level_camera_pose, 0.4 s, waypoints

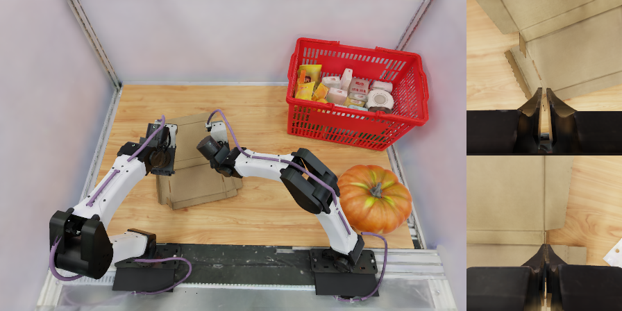R -69 903 520, -17 65 74, 98 1 22, 1. L -227 831 426, 4 89 45, 99 1 -12, 7. Camera 952, -1 87 50, 100 2 0
R483726380483565574598501522001 L443708357504589545599501488007

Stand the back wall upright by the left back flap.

R483726380483563575598501521000 L446707380526581553590499457006
